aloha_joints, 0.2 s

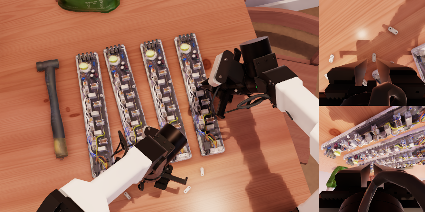R joints 6 98 61 -22 -31 -46, 380 -170 109, 35 58 -74, -85 52 1, 6. L joints -54 116 79 -52 0 -26, 206 9 28, -1 1 -100, 54 84 0, 19. Camera 29 30 1113, 31 -7 -95, -23 -97 0
[-0.950, 2.031, 1.373, -0.915, -0.006, -0.457, 0.22, 0.101, 1.712, 1.056, -0.388, -0.547, -0.795, 0.07]

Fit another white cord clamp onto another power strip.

[-0.944, 2.035, 1.355, -0.888, -0.012, -0.441, 0.22, 0.101, 1.712, 1.056, -0.388, -0.547, -0.795, 0.07]
